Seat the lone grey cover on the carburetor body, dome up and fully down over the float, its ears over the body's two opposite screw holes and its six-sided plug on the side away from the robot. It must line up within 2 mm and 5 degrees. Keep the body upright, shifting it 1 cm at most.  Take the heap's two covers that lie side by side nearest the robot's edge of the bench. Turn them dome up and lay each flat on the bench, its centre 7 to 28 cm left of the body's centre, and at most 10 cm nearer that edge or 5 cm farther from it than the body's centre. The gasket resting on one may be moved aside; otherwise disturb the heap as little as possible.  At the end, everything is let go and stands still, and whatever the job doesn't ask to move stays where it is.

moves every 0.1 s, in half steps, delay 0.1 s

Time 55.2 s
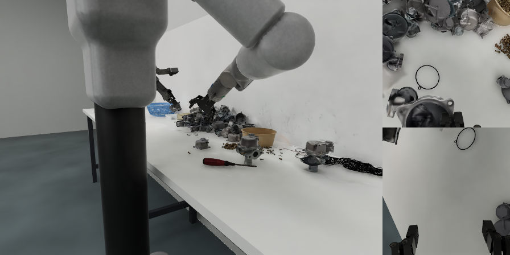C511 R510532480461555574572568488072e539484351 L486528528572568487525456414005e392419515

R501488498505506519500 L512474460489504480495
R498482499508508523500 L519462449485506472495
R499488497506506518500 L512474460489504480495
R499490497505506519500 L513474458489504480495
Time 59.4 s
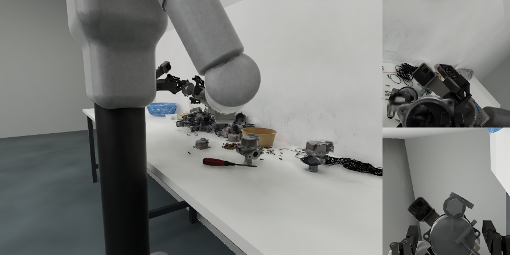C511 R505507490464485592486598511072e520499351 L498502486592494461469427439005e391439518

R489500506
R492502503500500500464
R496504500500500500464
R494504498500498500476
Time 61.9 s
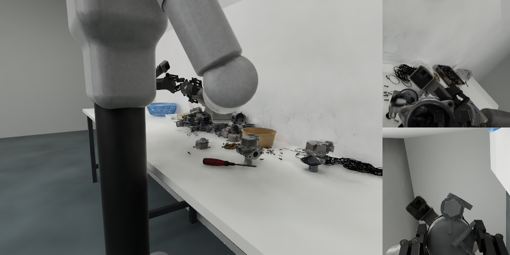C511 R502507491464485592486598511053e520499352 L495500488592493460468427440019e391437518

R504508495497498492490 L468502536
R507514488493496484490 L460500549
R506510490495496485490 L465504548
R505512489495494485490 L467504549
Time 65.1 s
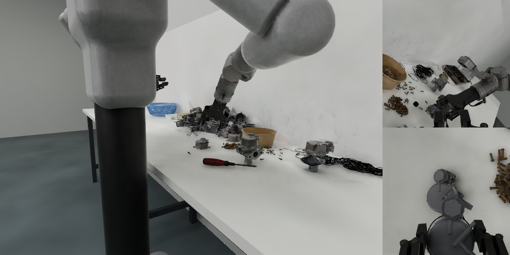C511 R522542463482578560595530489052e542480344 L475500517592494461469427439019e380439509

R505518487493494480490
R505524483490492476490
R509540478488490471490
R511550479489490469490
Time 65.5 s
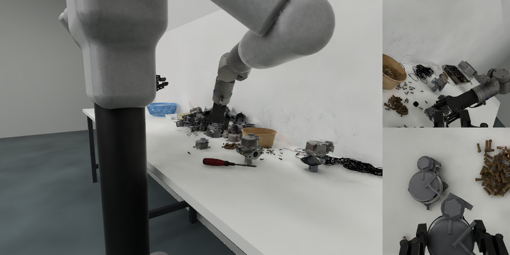C511 R525546460493583555599514492052e542479345 L475500517592494461469427439019e380439509

R502538484491492481490
R497532492496496494490
R501534498
R498536495498500499490
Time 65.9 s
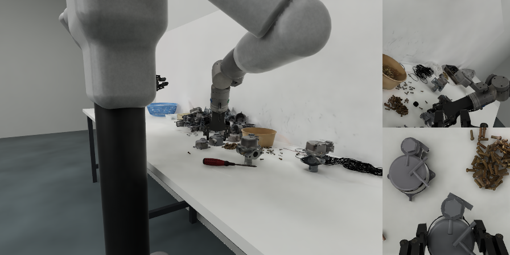C511 R527553458501586551600502496052e542480347 L475500517592494461469427439019e380439509

R495530496
R496524498
R497520497498498499490
R497516497
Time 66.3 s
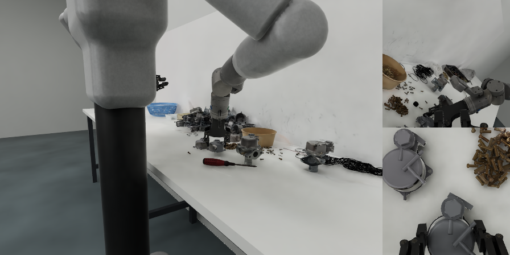C511 R527558458501586551600501496052e541481348 L475500517592494461469427439019e380439509

R496516500
R496516500
R494518498
R494514498
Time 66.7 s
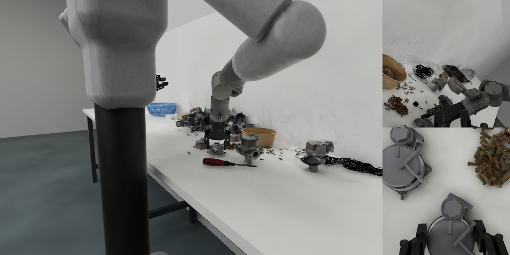C511 R527561458501586550600501496052e541481348 L475500517592494461469427439019e380439509

R496508498
R497506497
R495506496
R495506496
R497506497
R497506497
R497504497
R497504497
R497504497498500499514
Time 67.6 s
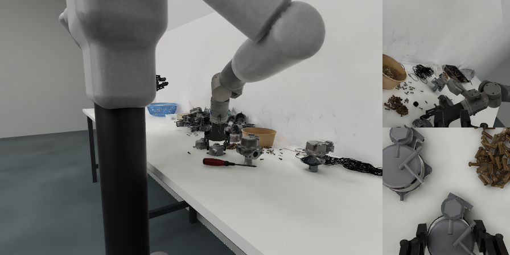C511 R527562458501586551600501496052e541482348 L475500517592494461469427439019e380439509

R497504497498500499513
R497504497500500500510
hold
hold
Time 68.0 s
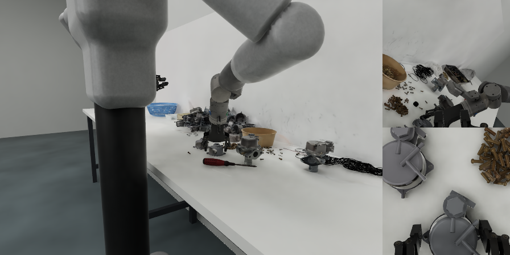C511 R526563457501587550600501496064e541482348 L475500517592494461469427439019e380439509

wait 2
R500470500
R500444500
R504428506503500499508
R506426507503500499508
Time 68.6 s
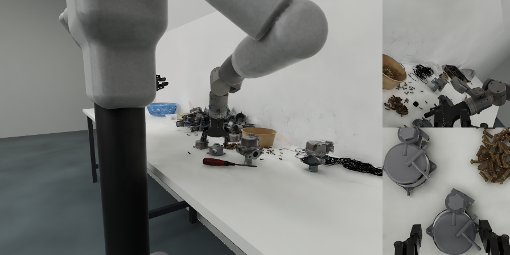C511 R526556457501587550600501496066e541481347 L475500517592494461469427439019e380439509

R504454506503500499505
R504482506
hold
hold
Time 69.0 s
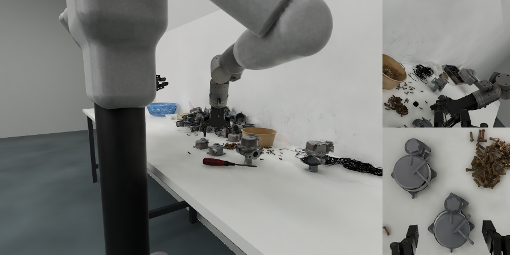C511 R526549457501586550600501496072e542479346 L475500517592494461469427439019e380439509

hold
hold
hold
hold
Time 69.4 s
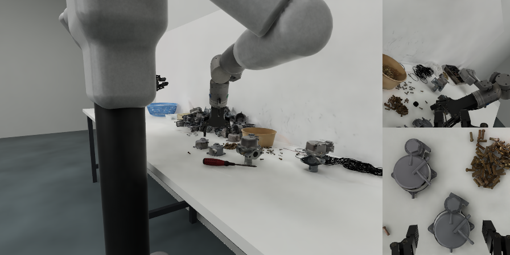C511 R526549457501586550600500496072e542479346 L475500517592494461469427439019e380439509

hold
hold
hold
hold
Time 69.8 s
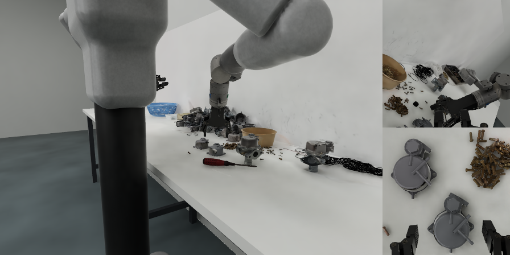C511 R526549457501586551600500496072e542479346 L475500517592494461469427439019e380439509

hold
hold
hold
hold
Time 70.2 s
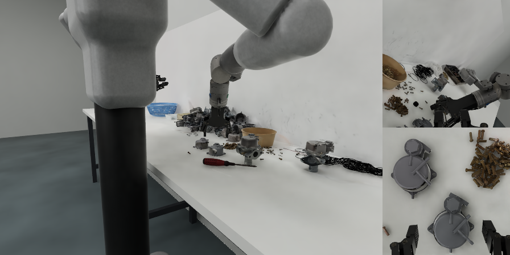C511 R526549457501586551600500496072e542479346 L475500517592494461469427439019e380439509

done
